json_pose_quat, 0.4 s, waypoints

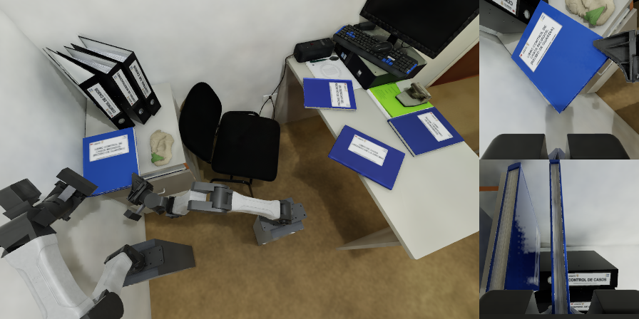R 335 254 74, 75 66 5, -3 -4 100, 14. L 215 393 253, 63 5 -77, -63 -55 -55, 0. Camera -92 -87 906, 41 -12 -91, -29 -96 0
{"right": {"position": [0.335, 0.254, 0.074], "rotation": [0.296, 0.287, 0.626, 0.662], "gripper": 0.014}, "left": {"position": [0.215, 0.393, 0.253], "rotation": [0.180, -0.834, 0.436, -0.284], "gripper": 0.000}}

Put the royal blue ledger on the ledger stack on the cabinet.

{"right": {"position": [0.336, 0.254, 0.053], "rotation": [0.300, 0.295, 0.627, 0.655], "gripper": 0.000}, "left": {"rotation": [0.179, -0.835, 0.436, -0.284]}}
